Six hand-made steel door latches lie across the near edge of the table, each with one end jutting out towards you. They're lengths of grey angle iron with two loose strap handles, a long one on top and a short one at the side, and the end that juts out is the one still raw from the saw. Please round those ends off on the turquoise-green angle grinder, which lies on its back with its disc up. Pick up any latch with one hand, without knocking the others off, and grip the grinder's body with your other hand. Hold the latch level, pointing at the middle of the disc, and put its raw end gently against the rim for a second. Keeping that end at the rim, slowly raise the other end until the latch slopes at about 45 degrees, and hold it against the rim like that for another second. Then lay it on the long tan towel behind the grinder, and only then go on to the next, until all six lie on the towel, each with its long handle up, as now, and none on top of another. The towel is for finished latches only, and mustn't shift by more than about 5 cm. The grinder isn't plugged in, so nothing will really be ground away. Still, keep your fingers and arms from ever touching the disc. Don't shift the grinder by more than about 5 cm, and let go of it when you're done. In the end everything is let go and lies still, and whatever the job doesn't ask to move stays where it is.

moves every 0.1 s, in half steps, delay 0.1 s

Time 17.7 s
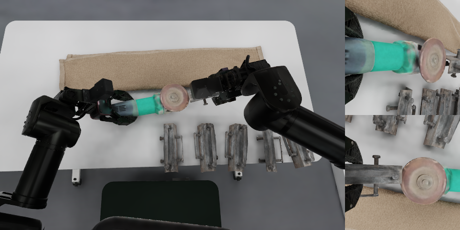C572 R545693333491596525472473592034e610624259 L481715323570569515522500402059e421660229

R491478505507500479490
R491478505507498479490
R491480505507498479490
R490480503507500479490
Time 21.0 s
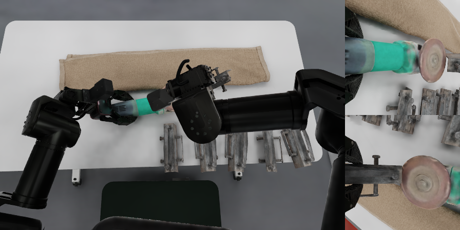C572 R540684333533587535461479589034e586609281 L481715323570569515522500402059e421660229

hold
hold
hold
hold
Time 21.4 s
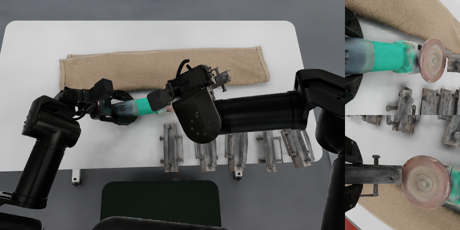C572 R540684333533587535461479589034e586609281 L481715323570569515522500402059e421660229

hold
hold
hold
R508494499498504500490
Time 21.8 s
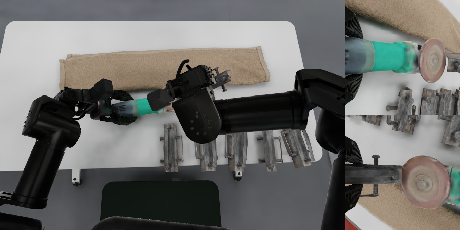C572 R540684333534587535461479590034e587609281 L481715323570569515522500402059e421660229

R516484502496506503490
R532480512497516510490
R544476526500526516490e531476492
R549488533499532520490e533484489
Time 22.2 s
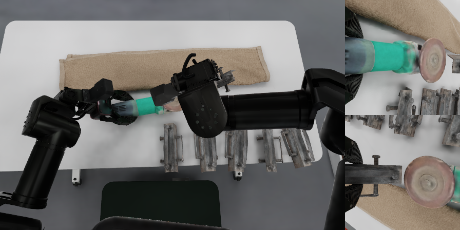C572 R545682333531591529471480593034e590608280 L481715323570569515522500402059e421660229

R550490537499534522490
R552498539501536524490
R549506535499536524490
R547508534501536524490
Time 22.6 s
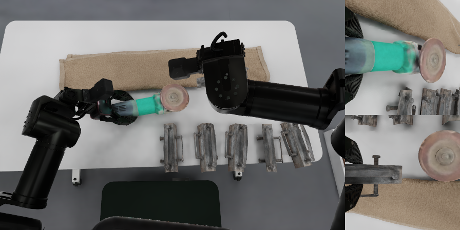C572 R554682341519596522499478598034e597611276 L481715323570569515522500402059e421660229

R547506536505536523490
R547508534505536523490
R547510534505536523490
R547510534507536523490
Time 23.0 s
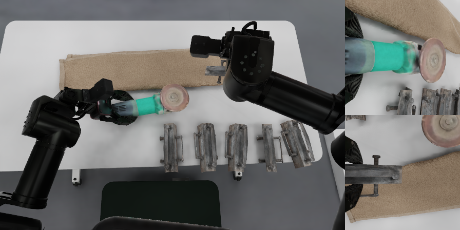C572 R561683348508597523525476594034e600617272 L481715323570569515522500402059e421660229

R549510531509536523490
R549514531511536519490
R549516531510536517490
R545520532510538517490
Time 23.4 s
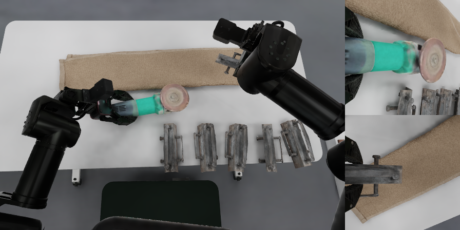C572 R571686355501596529551474582034e600623268 L481715323570569515522500402059e421660229

R545522534510538515490
R545528532510538511490
R543530532509540509490e459544496
R541532533509540507490e448542503
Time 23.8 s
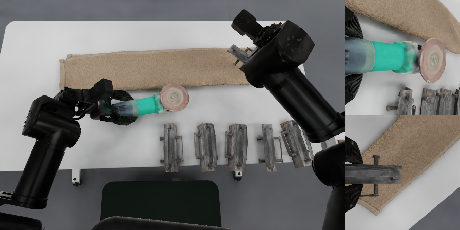C572 R579690361503593536570472566034e596630267 L481715323570569515522500402059e421660229

R541536533509540507490
R541540533507540505490
R541540533507542503490
R531546530505536503490
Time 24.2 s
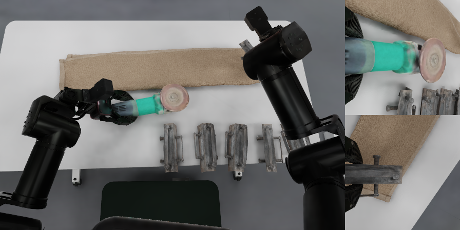C572 R590700369513591539587471539034e583636269 L481715323570569515522500402059e421660229

R520544527505528503490
R516536524504524501490
R505514518502514502490
R495510511
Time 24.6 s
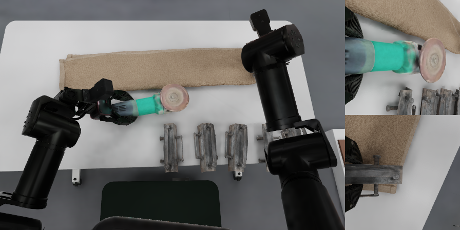C572 R593708371517591538592471527034e575636272 L481715323570569515522500402059e421660229

R498510512502502500490
R499516508
R497512508502502500490
R499506508
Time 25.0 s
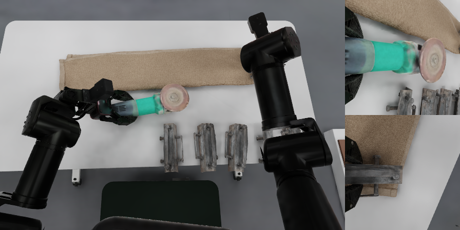C572 R593712372518591539592471526034e573636273 L481715323570569515522500402059e421660229

R499504508
R499506506500504500490
R499508506
R499506506
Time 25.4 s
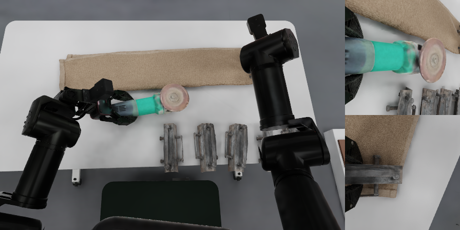C572 R593714373518590539593471524034e571635273 L481715323570569515522500402059e421660229

R498504502
hold
R496500499
R496500499
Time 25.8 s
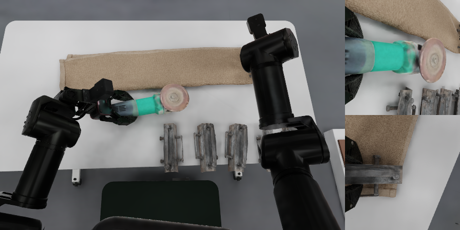C572 R593714374518590539593471524034e571634274 L481715323570569515522500402059e421660229

R496500499
hold
hold
hold
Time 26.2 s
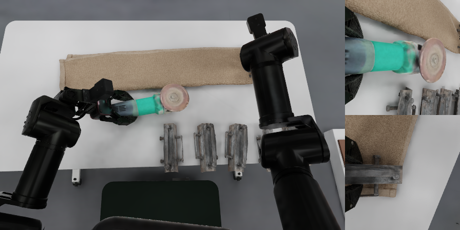C572 R593714374518590539593471524034e571634274 L481715323570569515522500402059e421660229

hold
R500500498500500500514
R500500498500500500511
R500500500500500500510
R503498504
